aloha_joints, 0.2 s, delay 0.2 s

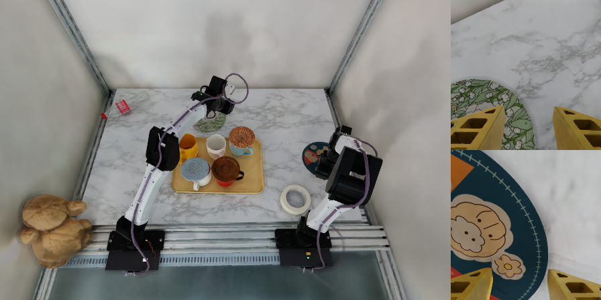R joints -23 96 57 -46 -1 88, 271 -426 23, 8 -3 -100, -92 39 -8, 41. L joints -30 148 139 -38 0 1, 572 -29 99, 59 -34 -73, -50 -86 -1, 35. Camera -189 -13 951, 52 -1 -85, -1 -100 0
[-0.517, 2.583, 2.431, -0.660, -0.008, 0.014, 0.38, -0.410, 1.684, 0.994, -0.797, -0.012, 1.537, 0.44]

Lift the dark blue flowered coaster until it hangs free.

[-0.517, 2.583, 2.431, -0.660, -0.008, 0.014, 0.38, -0.414, 1.710, 0.963, -0.749, -0.013, 1.537, 0.44]
